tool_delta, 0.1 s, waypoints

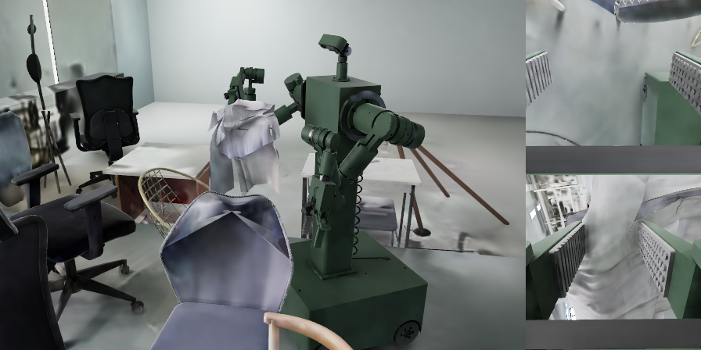R -132 420 1972, -9 31 -95, 16 94 29, 41. L 158 737 1382, -17 98 -7, -34 1 94, 85. Camera 1475, 0 34 94, 100 0 0

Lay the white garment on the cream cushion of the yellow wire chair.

R489537465495506494459
